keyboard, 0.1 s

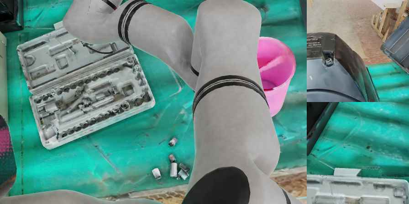R -211 805 502, -20 89 41, 90 0 45, 21. L -475 482 507, 4 57 82, 100 0 -6, 62. Camera 850, -12 91 39, 99 13 0

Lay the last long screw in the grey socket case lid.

R> f2 x6
